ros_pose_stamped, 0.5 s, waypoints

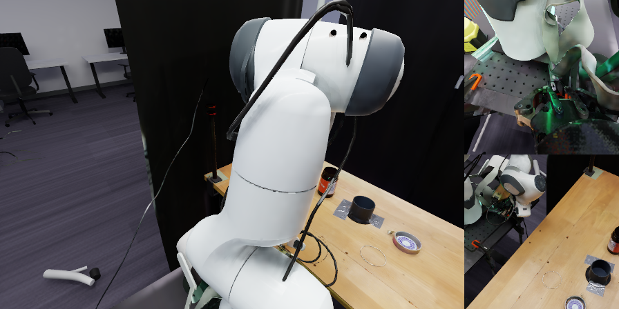R 107 115 12, -61 -18 -77, -28 96 0, 24. Camera -148 -168 722, 47 71 -53, 83 -55 0
pose: {position: {x: 0.1067, y: 0.1154, z: 0.0118}, orientation: {x: 0.132, y: -0.933, z: 0.048, w: 0.332}}
gripper: {position: 0.0243}

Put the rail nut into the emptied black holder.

pose: {position: {x: 0.1079, y: 0.1174, z: 0.0128}, orientation: {x: 0.132, y: -0.931, z: 0.046, w: 0.338}}
gripper: {position: 0.0001}
